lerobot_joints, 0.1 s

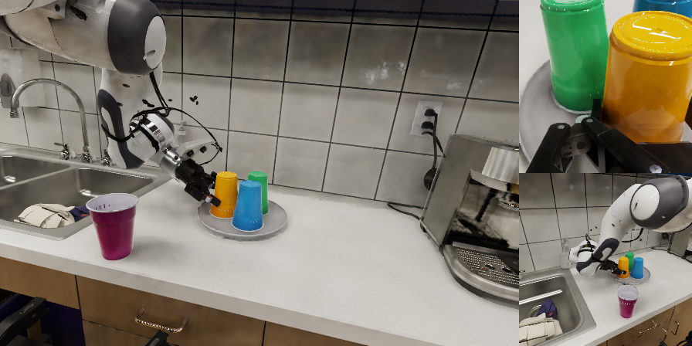R joints 7 66 12 -68 -66 85 -40, 652 -58 174, -16 -90 -41, -98 18 0, 76. Camera -15 -265 476, 94 16 -29, 20 -98 9
{"j1.pos": 6.8, "j2.pos": 66.4, "j3.pos": 12.2, "j4.pos": -68.1, "j5.pos": -65.9, "j6.pos": 85.4, "j7.pos": -40.4, "grip.pos": 88}

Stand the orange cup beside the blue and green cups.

{"j1.pos": 6.8, "j2.pos": 66.4, "j3.pos": 12.2, "j4.pos": -68.0, "j5.pos": -65.9, "j6.pos": 85.4, "j7.pos": -40.3, "grip.pos": 100}
